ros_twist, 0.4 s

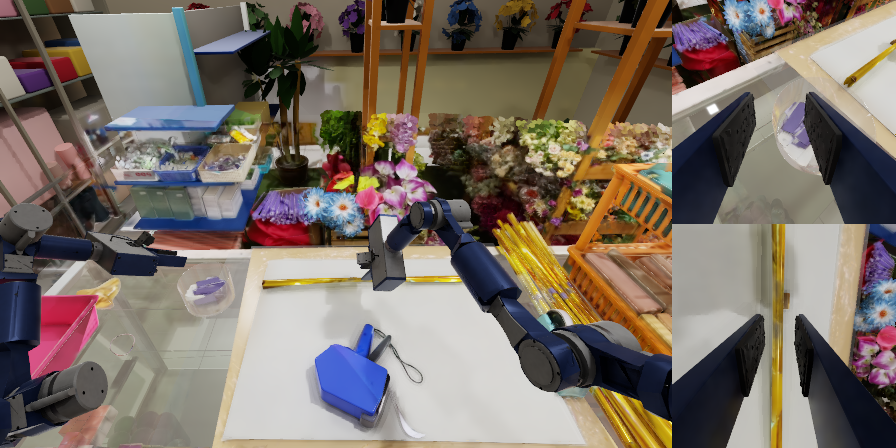R 716 -65 70, 42 25 -87, 89 4 45, 23. L 706 415 130, 59 -48 -65, -58 -81 8, 36. Base. Camera 111 1 659, 81 2 -58, 1 -100 -2

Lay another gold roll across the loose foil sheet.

right_twist: {linear: {x: -0.008, y: 0.000, z: 0.033}, angular: {x: 0.00, y: -0.01, z: 0.00}}
right_gripper: {position: 0.023}
left_twist: {linear: {x: 0.000, y: 0.000, z: 0.000}, angular: {x: 0.00, y: 0.00, z: 0.00}}
left_gripper: {position: 0.036}
cmd_vel: {linear: {x: 0.000, y: 0.000}, angular: {z: 0.000}}
